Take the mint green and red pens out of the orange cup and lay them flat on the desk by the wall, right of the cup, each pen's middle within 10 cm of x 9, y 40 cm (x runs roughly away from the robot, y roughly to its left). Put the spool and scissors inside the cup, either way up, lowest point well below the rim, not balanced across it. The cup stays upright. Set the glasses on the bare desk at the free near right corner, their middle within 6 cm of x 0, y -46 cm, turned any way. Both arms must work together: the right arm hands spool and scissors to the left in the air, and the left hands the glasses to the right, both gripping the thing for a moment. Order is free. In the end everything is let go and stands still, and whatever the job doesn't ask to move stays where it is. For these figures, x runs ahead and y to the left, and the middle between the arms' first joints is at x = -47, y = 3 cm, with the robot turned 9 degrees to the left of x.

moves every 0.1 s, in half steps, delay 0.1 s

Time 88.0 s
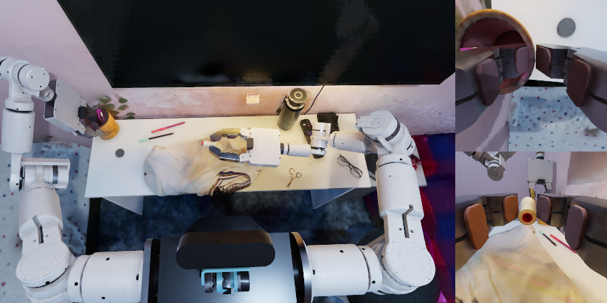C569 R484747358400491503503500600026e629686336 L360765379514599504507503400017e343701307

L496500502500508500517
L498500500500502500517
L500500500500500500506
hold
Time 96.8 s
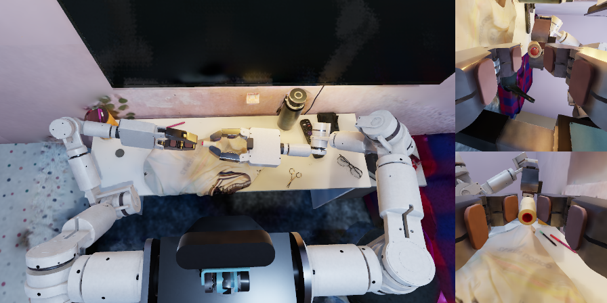C569 R484747358400491503503500600026e629686336 L468747358597525498525403502043e390750292

hold
hold
hold
hold
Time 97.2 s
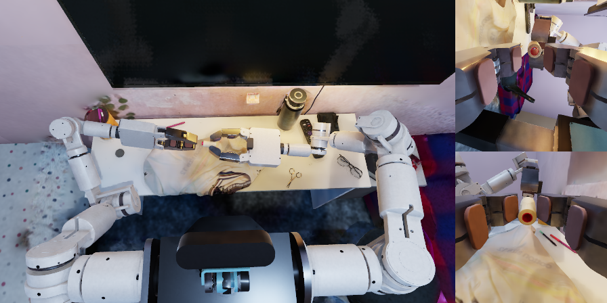C569 R484747358400491503503500600026e629686336 L468747358597525498525403502044e390750292

hold
hold
hold
hold
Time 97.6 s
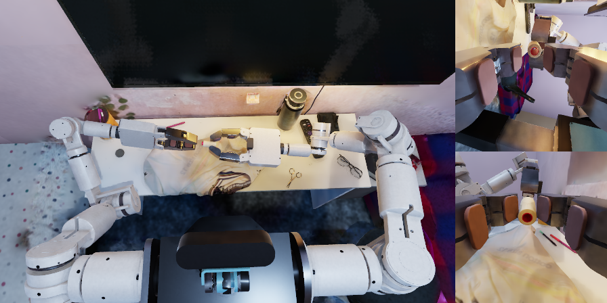C569 R484747358400491503503500600026e629686336 L468747358597525498525403502044e390750292

hold
hold
hold
hold
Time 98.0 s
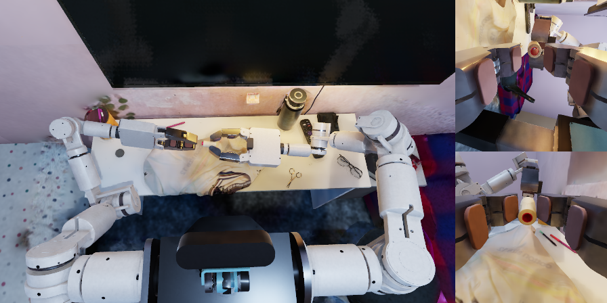C569 R484747358400491503503500600026e629686336 L468747358597525498525403502043e390750292

hold
hold
hold
hold
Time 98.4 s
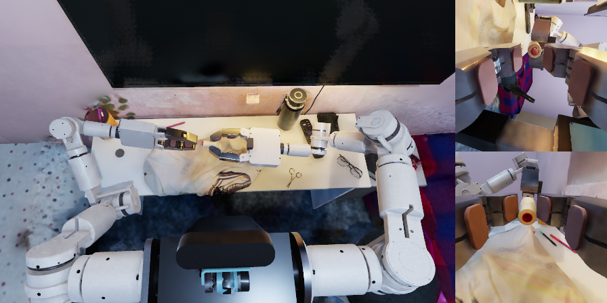C569 R484747358400491503503500600026e629686336 L468747358597525498525403502044e390750292

hold
hold
hold
hold
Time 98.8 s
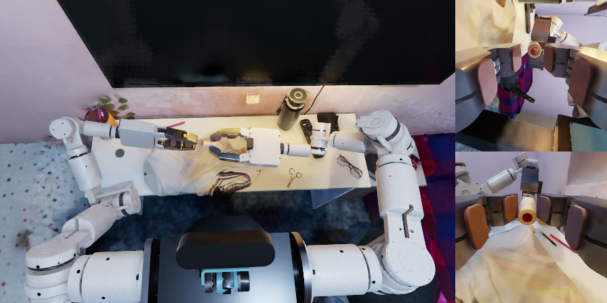C569 R484747358400491503503500600026e629686336 L468747358597525498525403502042e390750292

hold
L510500501
L520500501
L534504502502500502500
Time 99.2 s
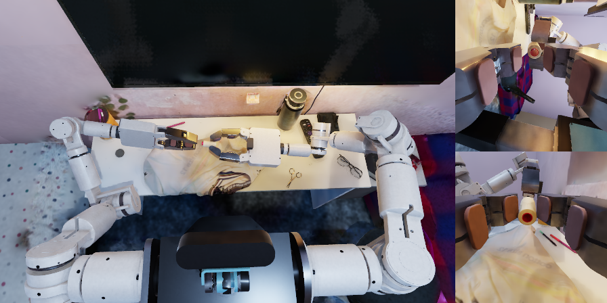C569 R484747358400491503503500600026e629686336 L471747359597525498525403502043e391751291

L544506500
L536506498
L526506497
L514504499500500500489
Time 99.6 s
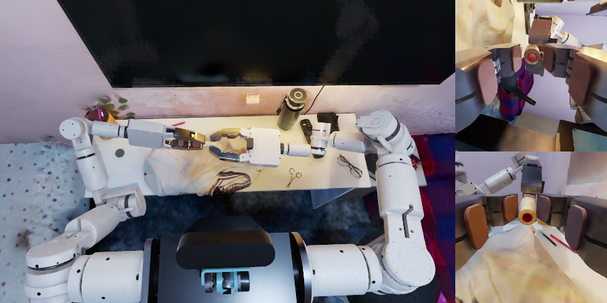C569 R484747358400491503503500600026e629686336 L477748359597526498526403501038e395752291

L508500498500500500491
L506502500500500500494
L508502498500500500493
L506502498
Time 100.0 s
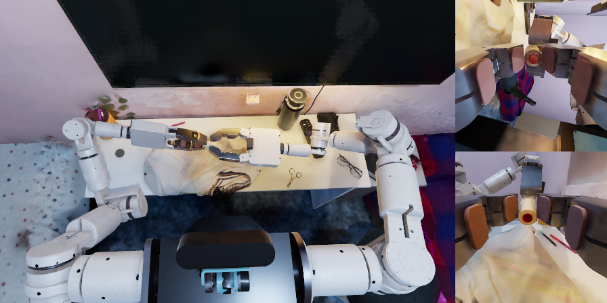C569 R484747358400491502502500600026e629686336 L479748359597526498526403501025e396752290

Le490502495
Le488502497
hold
hold
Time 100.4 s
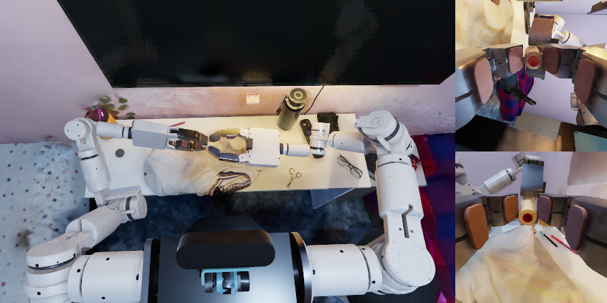C569 R483747358400491502502500600026e629686337 L479749359597526498526403501027e395752290

hold
hold
hold
hold
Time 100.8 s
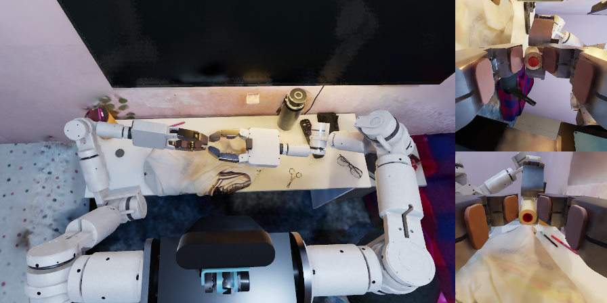C569 R483747357400491502502500600026e628686337 L479749359597526498526403501026e395752290

hold
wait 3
R504500500500500502513
R506500498500500500512
R512502501500502500514
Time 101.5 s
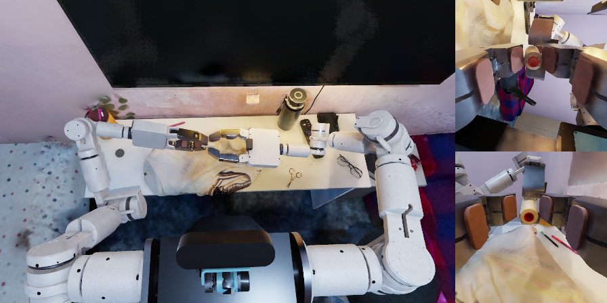C569 R484747358400491502502500600038e629686336 L479749359597526498526403501026e395752290

R520500503500502500523
R530504500 L484498503500500504500
R538504500 L470494506500498508500
R572508498500506500500 L435488513501496516500
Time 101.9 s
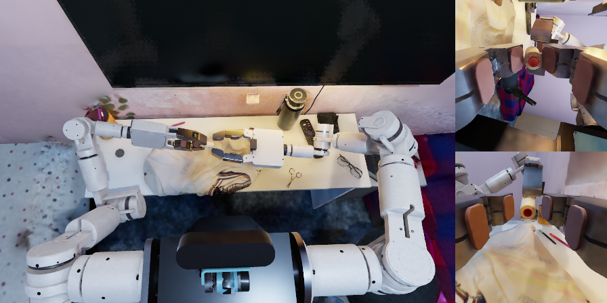C569 R492748357401491504504500600047e637686333 L474748359595530499530405502026e390750293

R602512495500514498500 L407484517503494524500
R617518492498534496489 L387482522505494528500
R619520490496550494488 L379480524504494530500
R621522484492558494500 L374478525504492532500
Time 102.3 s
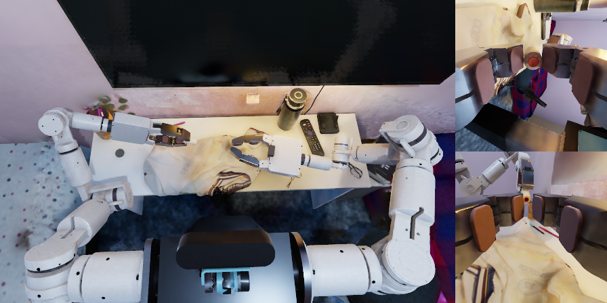C569 R512751356403493525525498597039e653687324 L454745363589546503546411502026e379742298

R619520484492560496488 L376478525504492532500
R617522482492562496474 L376478525504494530500
R615526482490562493489 L377478523502494530500
R610532474490562495500 L376480525502494532500
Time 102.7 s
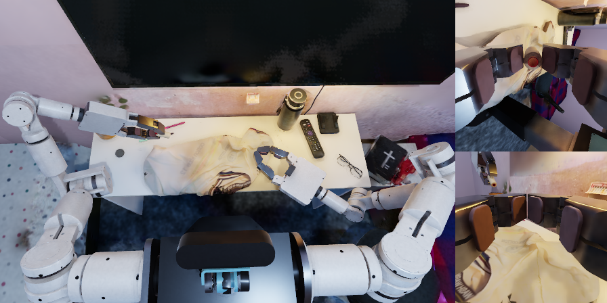C569 R536755353424498565565499576004e671701304 L429741367576565508565424503026e365728306

R602534467492560498500 L376482527504494534500
R589542455492560498507 L378486530504494536500
R577542446492560500500 L380492532504496536500
R567544437492560502500 L382500536502496538500
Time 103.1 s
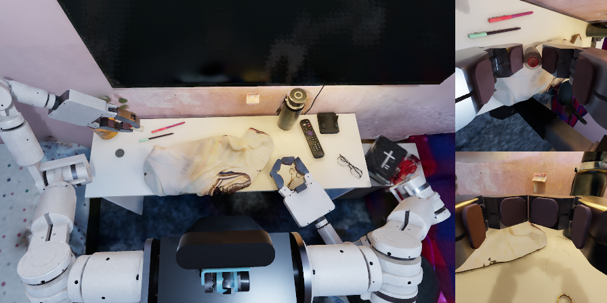C569 R557760346461502592592498539004e664730285 L403739374556582513582443504026e354711310

R562544435494562502500 L382506540502496542500
R553548437496558502500 L384510542502498544500
R547548440496554502500 L386514544502498544500
R530556460498536500500 L394516542502498542500
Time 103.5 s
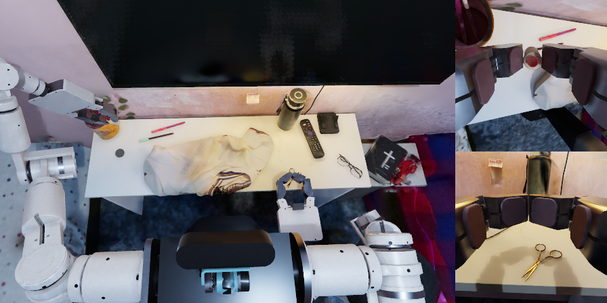C569 R570771334505504600600499495004e641758262 L376742383524596515597475506026e349697313

R515566477498520500500 L402516539502500540500
R509558490500510498500 L432512528501500528500
R502546496 L459508516499500518500
R500522500 L482504507500500508500
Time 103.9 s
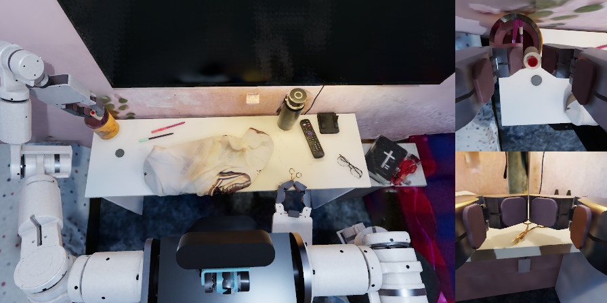C569 R572781332512504599599499488004e633762254 L363744388506599515600493506026e349692314

R502506500 L496500502
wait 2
R500500502
R500500504
R502502504
R500502504498500502500
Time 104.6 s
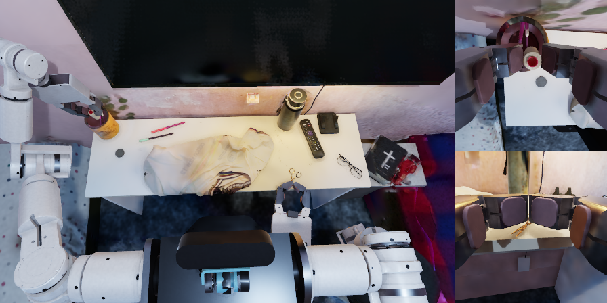C569 R572782332513504599599499488004e632762254 L362744389505599515600494506026e349692314

R500502504
R502502506
R502502506
R502500504
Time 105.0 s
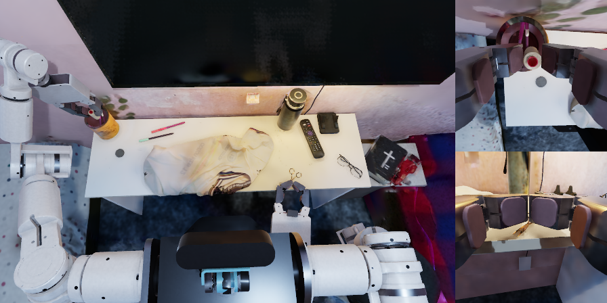C569 R572782333512505599599499488004e632762254 L362744389505599515600494506026e349692314

R500500502
R500502504
R500502506
R502502506
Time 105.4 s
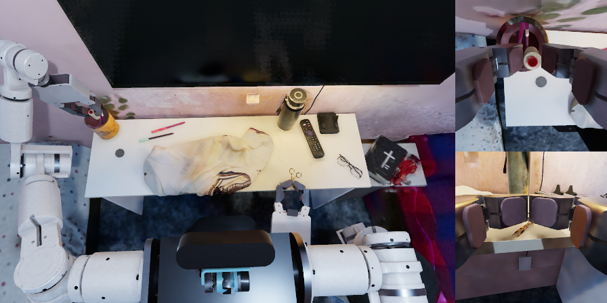C569 R572783334512505599599499488004e633762255 L362744389505599515600494506026e349692314

R502502504
R502500504
R502500504
R502502506
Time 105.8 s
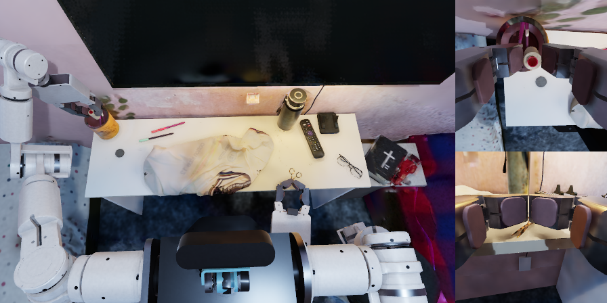C569 R573783335512505599599499488004e633762255 L362744389505599515600494506026e349692314

R500502506
hold
R502502504
R502502504
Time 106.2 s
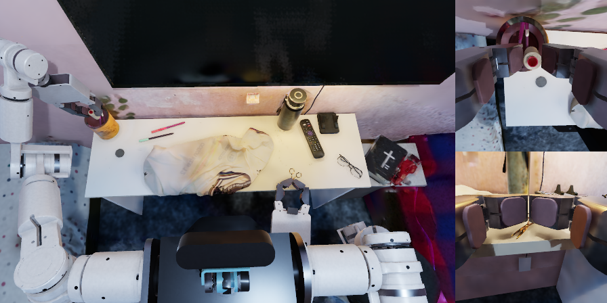C569 R573783335512505599599499488004e633762256 L362744389505599515600494506026e349692314

R502500504
R500502504
R500502506
R502502506
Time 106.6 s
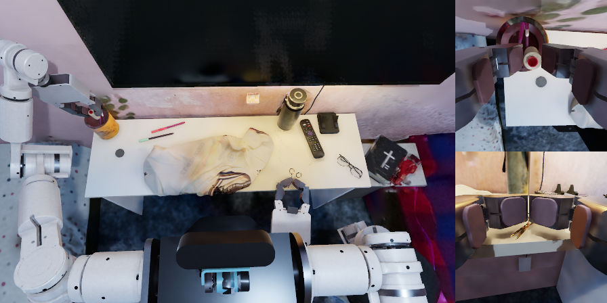C569 R573784336512505599599499488004e633762256 L362744389505599515600494506026e349692314

R502502504
R502502504
R500500504
R500500504
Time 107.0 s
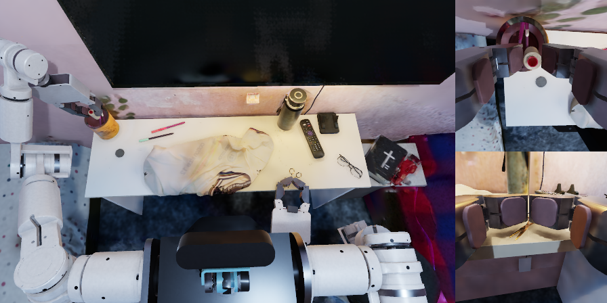C569 R573784337512505599599499488004e633762257 L362744389505599515600494506026e349692314

R502502504
R502502506
R500502506
R500500504
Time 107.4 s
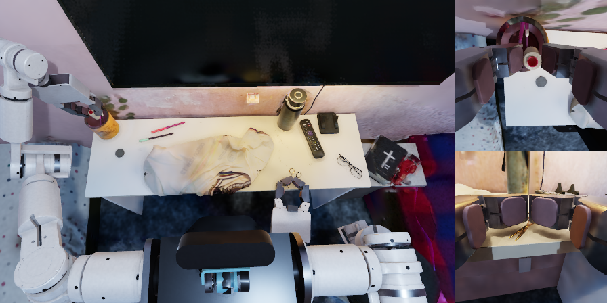C569 R573784338512505599599499488004e634761257 L362744389505599515600494506026e349692314

R502502504
R502502506
R502500506
hold
